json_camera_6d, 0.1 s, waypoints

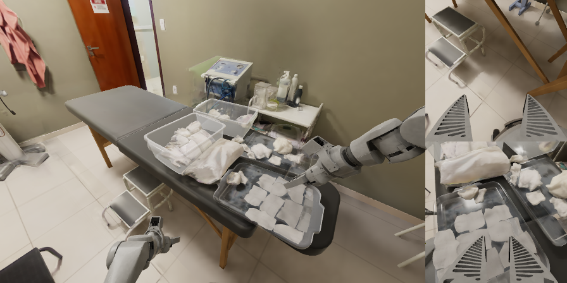R 306 157 660, -27 48 83, 83 -32 46, 49. L -222 458 802, -2 42 91, 100 -1 3, 119. Base. Camera 648, 2 -81 -59
{"right": {"position": [0.306, 0.157, 0.660], "rotation": [-0.488, -0.817, 0.309, 0.829, -0.322, 0.458], "gripper": 0.049}, "left": {"position": [-0.222, 0.458, 0.802], "rotation": [-0.020, -0.908, 0.419, 1.000, -0.009, 0.027], "gripper": 0.119}, "base": [0.000, 0.000, 0.000]}

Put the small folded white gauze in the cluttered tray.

{"right": {"position": [0.305, 0.157, 0.660], "rotation": [-0.485, -0.819, 0.307, 0.829, -0.318, 0.461], "gripper": 0.049}, "left": {"position": [-0.222, 0.458, 0.802], "rotation": [-0.020, -0.908, 0.419, 1.000, -0.009, 0.027], "gripper": 0.119}, "base": [0.020, -0.002, 0.025]}
